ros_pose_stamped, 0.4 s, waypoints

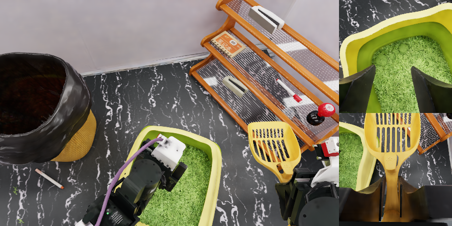R 173 -244 298, 75 -12 -65, -16 -99 0, 24. L 311 -18 142, 67 -55 -51, -68 -72 -12, 69. Camera 150 -7 743, 44 -7 -89, -17 -98 -1
right_pose: {position: {x: 0.1726, y: -0.2443, z: 0.2979}, orientation: {x: 0.906, y: -0.074, z: 0.416, w: 0.033}}
right_gripper: {position: 0.0235}
left_pose: {position: {x: 0.3112, y: -0.0181, z: 0.1418}, orientation: {x: 0.795, y: -0.349, z: 0.478, w: 0.134}}
left_gripper: {position: 0.0686}

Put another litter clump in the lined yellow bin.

right_pose: {position: {x: 0.1727, y: -0.2442, z: 0.2980}, orientation: {x: 0.905, y: -0.074, z: 0.417, w: 0.033}}
right_gripper: {position: 0.0000}
left_pose: {position: {x: 0.3553, y: -0.0755, z: 0.0320}, orientation: {x: 0.767, y: -0.348, z: 0.522, w: 0.133}}
left_gripper: {position: 0.0684}
